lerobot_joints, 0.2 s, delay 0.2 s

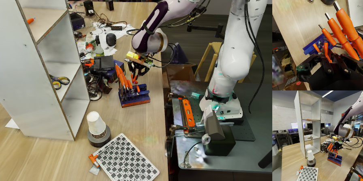R joints -12 6 -7 -150 40 161 50, 439 -145 209, 21 15 -97, 94 -29 17, 13. Camera 356 726 943, 7 -71 -70, -100 -9 0
{"j1.pos": -11.5, "j2.pos": 6.0, "j3.pos": -6.9, "j4.pos": -149.6, "j5.pos": 40.1, "j6.pos": 160.8, "j7.pos": 49.7, "grip.pos": 16}

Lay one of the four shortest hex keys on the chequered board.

{"j1.pos": -11.8, "j2.pos": -4.8, "j3.pos": -8.5, "j4.pos": -152.9, "j5.pos": 27.2, "j6.pos": 154.4, "j7.pos": 61.9, "grip.pos": 0}
